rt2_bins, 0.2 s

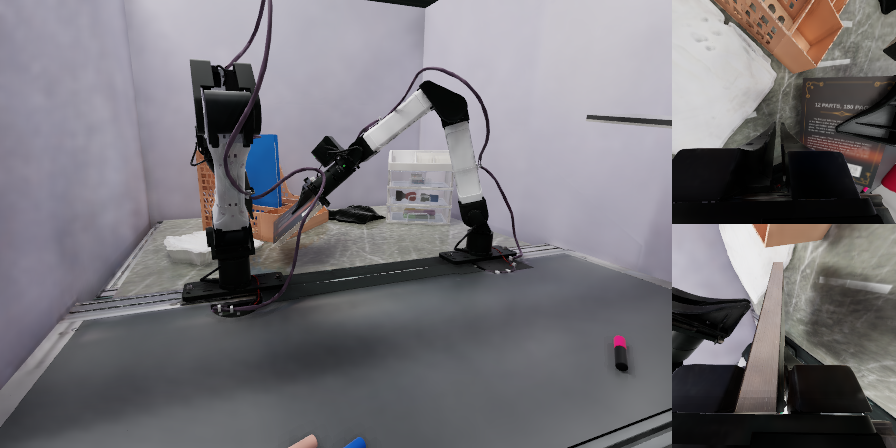R 201 132 116, 11 75 -65, -9 -64 -76, 12. L 231 257 114, 54 -36 -76, -14 -93 34, 10. Camera -677 316 307, 92 -31 -24, -32 -95 0

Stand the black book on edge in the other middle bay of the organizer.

0 129 111 156 126 105 128 255 127 153 159 137 95 134 122
